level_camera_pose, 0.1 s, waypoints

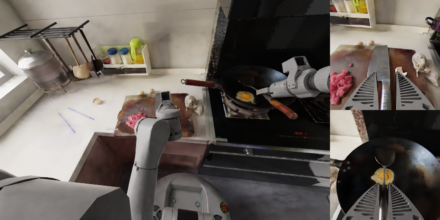R 425 475 474, -2 77 64, 100 1 3, 21. L -39 549 466, -7 67 74, 99 0 10, 49. Base. Head 9 50. Camera 663, -7 77 64, 100 9 0
R606619369498577564600501503021 L490637367493567574599500510049 B500500500 E500500

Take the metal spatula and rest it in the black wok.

R607620369498577564600501503000 L491637366494567574600499510050
